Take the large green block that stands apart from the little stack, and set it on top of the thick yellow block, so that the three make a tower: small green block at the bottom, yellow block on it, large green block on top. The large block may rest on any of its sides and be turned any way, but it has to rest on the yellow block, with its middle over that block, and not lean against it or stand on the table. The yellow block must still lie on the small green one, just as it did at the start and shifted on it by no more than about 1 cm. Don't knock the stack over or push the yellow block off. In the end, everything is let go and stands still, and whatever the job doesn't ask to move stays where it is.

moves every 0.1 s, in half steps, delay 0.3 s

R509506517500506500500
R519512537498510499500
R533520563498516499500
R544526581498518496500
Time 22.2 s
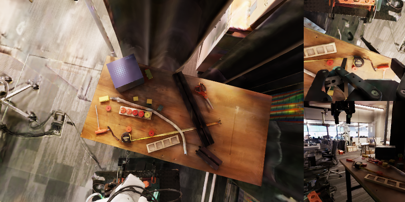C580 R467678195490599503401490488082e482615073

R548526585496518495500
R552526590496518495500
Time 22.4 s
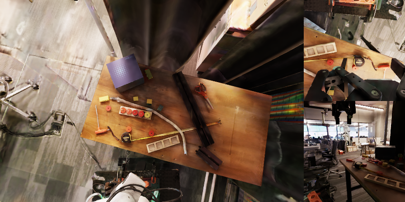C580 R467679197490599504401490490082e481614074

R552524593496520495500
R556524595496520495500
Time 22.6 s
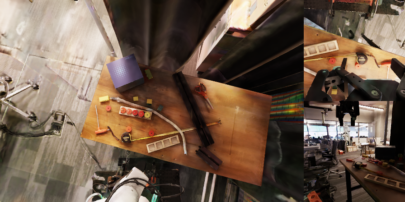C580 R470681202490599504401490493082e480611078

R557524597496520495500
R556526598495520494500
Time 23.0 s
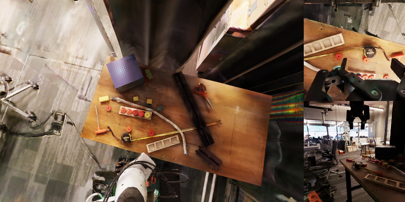C580 R476685214491599504400491502082e479604091

R558528599496522495500
R558528599498522493500
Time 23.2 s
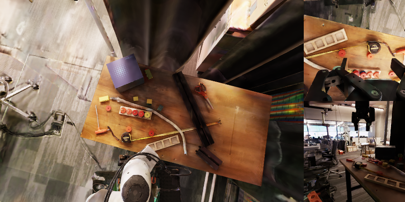C580 R479687220491600504401491506082e478601098

R558528599498522493500
R556528598496522492500
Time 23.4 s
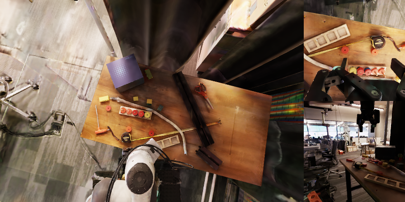C580 R482690226492600503401492512082e478599106

R556528598495522494500
R556532598495520494500
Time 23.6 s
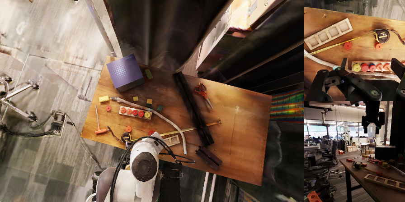C580 R485692233493600503402492517082e478598114

R556534598496520495500
R556536598498520493500
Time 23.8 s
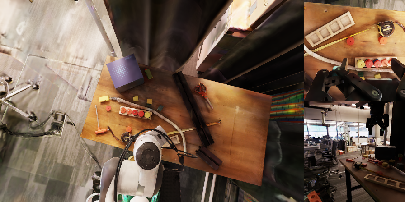C580 R489694239494600503403493521082e479597121

R554542597498522493500
R552544593498522493500
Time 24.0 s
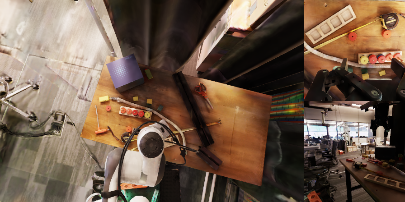C580 R492696245494600502404494526082e479597129

R551548592496520495500
R550554589496520495500
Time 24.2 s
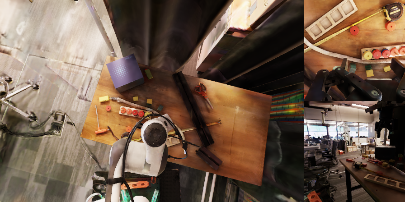C580 R495699252495600502405495531082e480598136

R549558588498520496500
R547562586498520496500
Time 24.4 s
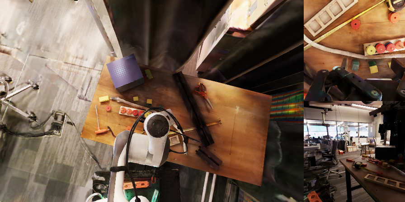C580 R498702258496600502407496535082e480599143

R542564577498518496500
R535560567500516497500
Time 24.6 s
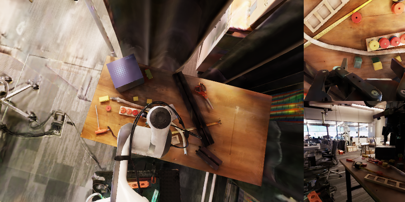C580 R501706263497600501408497539082e481601150

R528552556500514497500
R523542545501512498500
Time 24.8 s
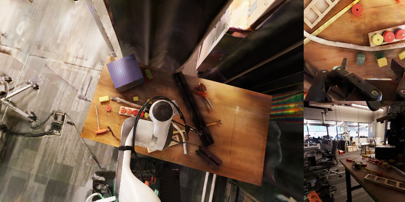C580 R504711268498600500410498543082e482604157

R518532536500510500500
R515524529500508500500
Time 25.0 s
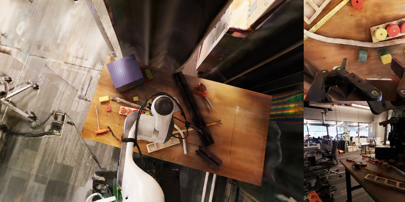C580 R506715272499600500411499546082e482607162

R512520524502508501500
R509518522502506501500
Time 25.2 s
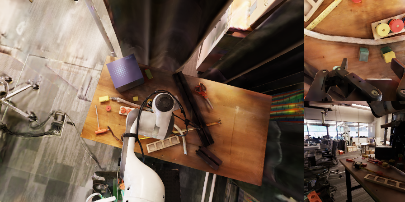C580 R508719275500600500412500548082e483609166

R508518519502506501500
R507518518502506501500
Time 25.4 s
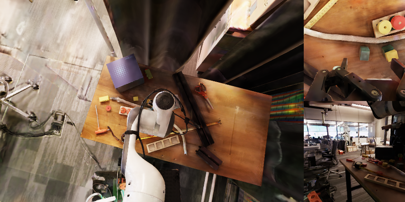C580 R509721276500600499413501549082e483610168

R507518518502506501500
R506514515502506501500
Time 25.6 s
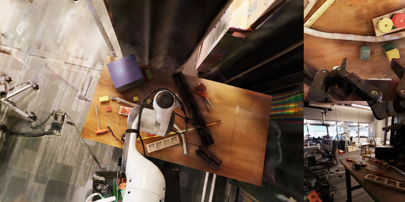C580 R509722277501600499413501549082e483611169

R505508514503506502500
R504504511503506502500
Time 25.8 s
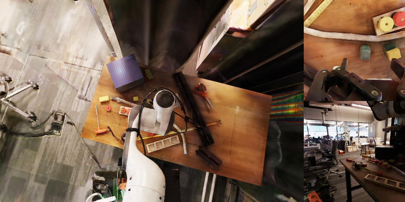C580 R509723278501600499413501550082e483612170

R504500508
R502500507
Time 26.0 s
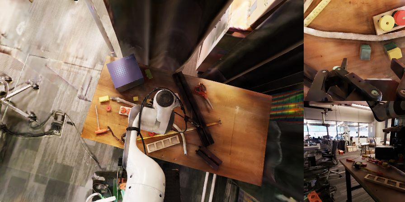C580 R510724279501600499414501550082e483612171

R502500507
R502500507
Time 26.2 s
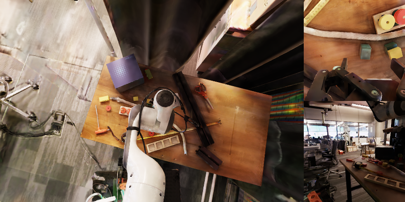C580 R510725279501600499414501551082e483613171

R502500504
hold
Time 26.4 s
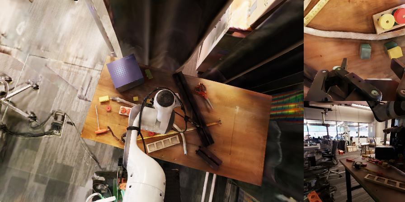C580 R510725279501600499414501551082e483613171

hold
hold
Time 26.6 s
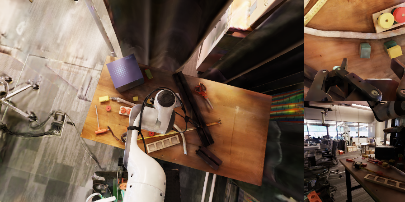C580 R510725280500600500415500552082e484613172

hold
R499514504500500500493
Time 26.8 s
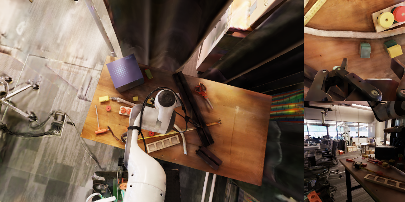C580 R510725280500600500415500552082e484613172

R500526507500502500493
R502548511500504500484
R503566515498506499491
R503574515498506499483
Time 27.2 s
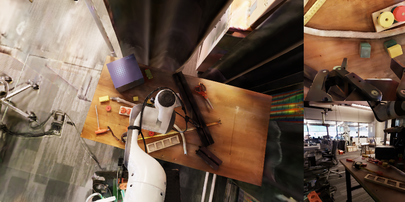C580 R510725280500600500415500553078e484613172

R503572512500506500492
R502558511500504500492
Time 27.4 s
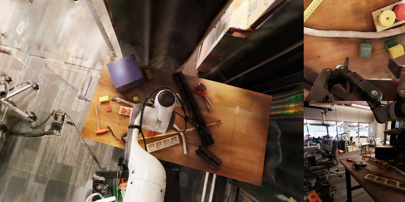C580 R510728281500600500416500554070e484614174

R500546507
R499532504
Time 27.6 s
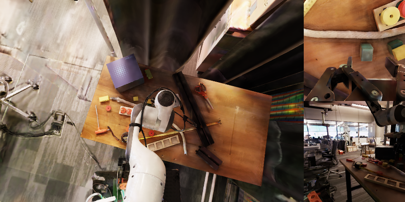C580 R511734281500600500417500555061e484617176

R499526504
R499516502
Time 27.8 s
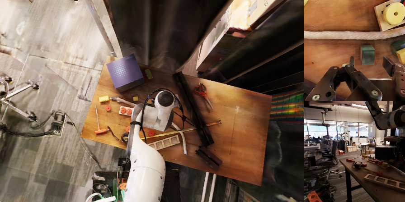C580 R511739282500600500417500556057e484619179

R499514502500502500494
R497514500500502500494
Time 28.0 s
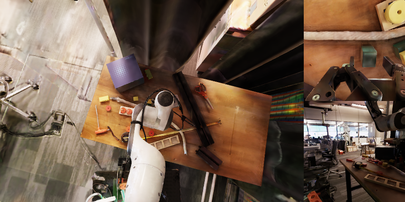C580 R511742282500600500417500556057e484620180

R497512500
R497512500
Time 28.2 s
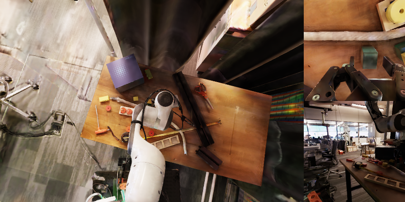C580 R511743282500600500417500556056e485621181

R497512500
R497510500
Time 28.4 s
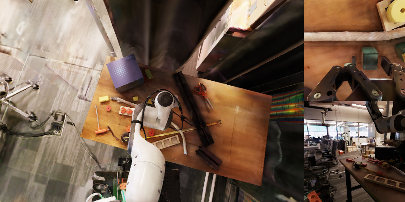C580 R511744283500600500418500557051e485621181

R497508500
R497506500
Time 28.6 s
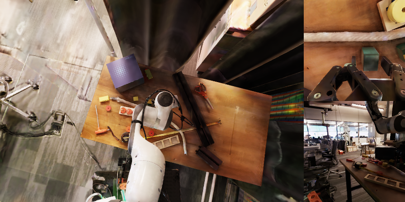C580 R511745283500600500418500557051e485621181

R497504500
R497502500500498500494
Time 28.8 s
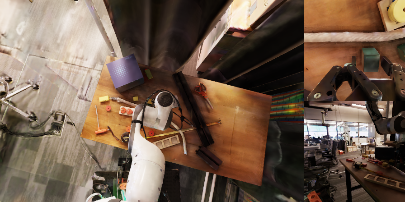C580 R511746283500600500418500557051e485622182

R497500500500498500494
R497500500500498500495
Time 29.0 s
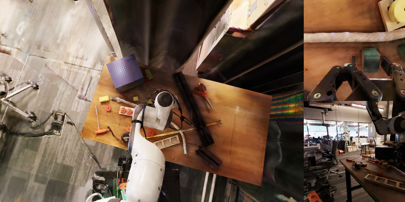C580 R511747283500600500418500557051e485622182

hold
hold
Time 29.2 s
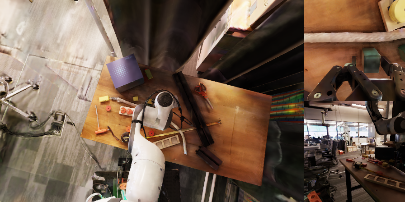C580 R511747283500600500418500557047e485622182

hold
hold
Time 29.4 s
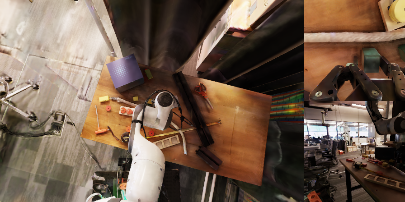C580 R511747283500600500418500557044e485622182

hold
hold
hold
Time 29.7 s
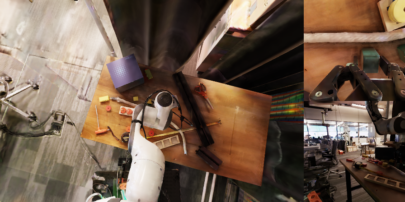C580 R511747283500600500418500557044e485622182

R501500498500500500460
R501500498500500500460
R501500498500500500460
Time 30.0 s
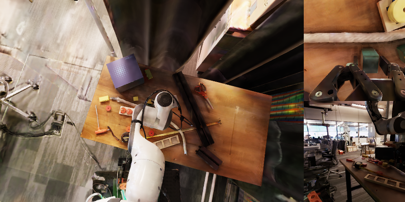C580 R511747283500600500418500557044e485622182

R501500498500500500467
R501500498500500500472
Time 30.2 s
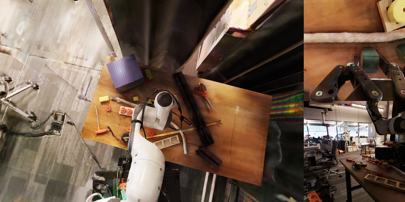C580 R511747283500600500418500557038e485622182

R501500498500500500472
R501500498500500500472
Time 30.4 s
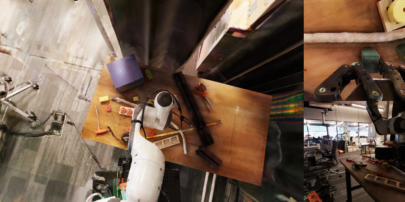C580 R511747283500600500418500557028e485622182

hold
hold
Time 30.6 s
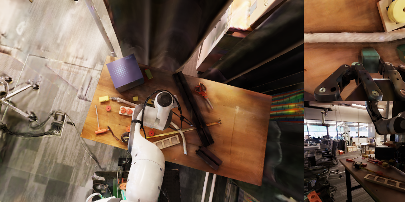C580 R511747283500600500418500557028e485622182

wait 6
R498480499
R498460499
R497422500
R496388499
R476366505
R459360511
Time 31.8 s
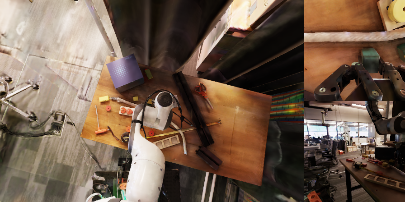C580 R511746283500600501418500557028e485621182

R437398523
R421440531
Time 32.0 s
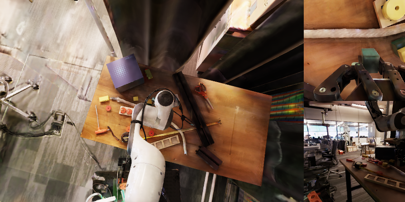C580 R511739284500600502418499557028e484619179

R422478533494502498490
R439514527492504497490
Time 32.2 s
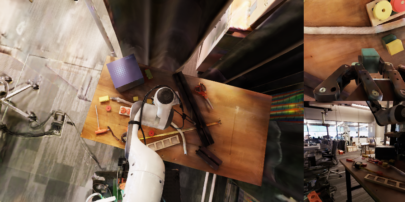C580 R508729286499600502417498556028e483617177

R460534522494504495490
R478542519494506495490
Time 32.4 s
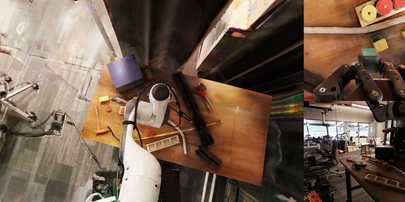C580 R502724288498600503417497555028e482616176

R487540517496506495490
R490530520498506496490
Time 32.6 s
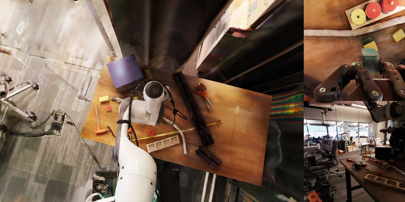C580 R496724290498600502416497555028e480617177

R494516518499504494490
R496512515499504494490
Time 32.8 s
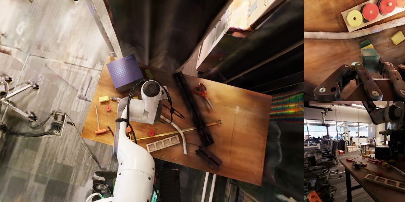C580 R494728291498600501417498555028e480618179

R497512513499504494490
R499514512499506494490
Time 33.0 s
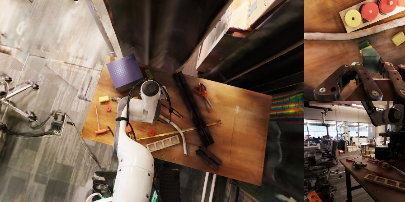C580 R493731291498600500417498555028e480620180

R499518512501506496490
R499518512501504496490
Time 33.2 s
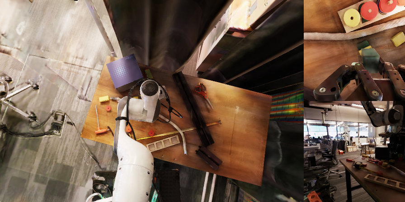C580 R493732292498600500416498555028e479620181

R500516510501504496490
R500510507498504496490
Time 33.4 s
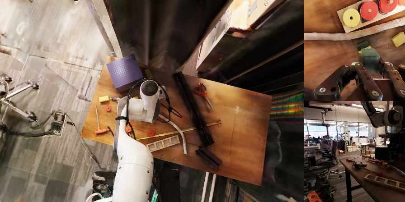C580 R493733292498600500417498555028e479621181

R500504507498504496490
R500498507
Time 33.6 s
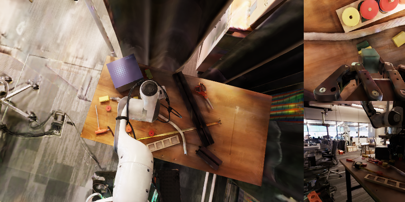C580 R493734292498600500417498555028e479622182

R500496507
R500496507
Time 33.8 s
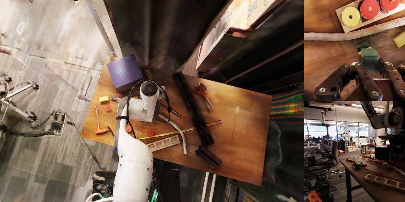C580 R493735292498600500417498555028e479622182

R500498507
R499498504
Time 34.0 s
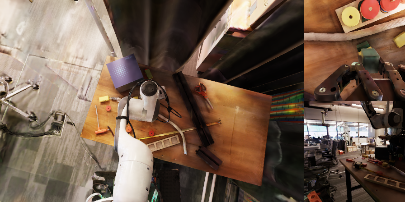C580 R493736292498600500417499555028e479622183

hold
hold
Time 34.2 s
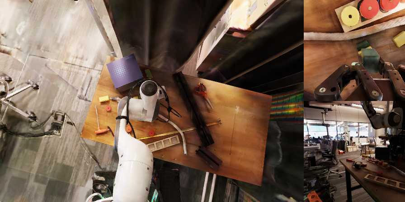C580 R493735293499600500417499556028e479622183

R502500497
R505498496
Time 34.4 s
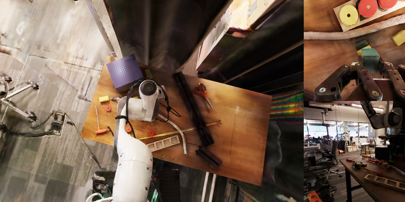C580 R492735293499600501417499556028e479622183

R504498498
hold
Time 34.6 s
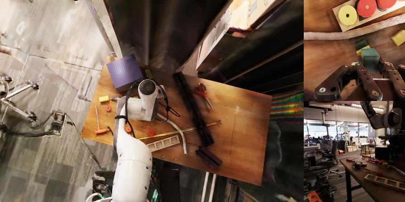C580 R492735294500600500418500557028e479623183

hold
hold
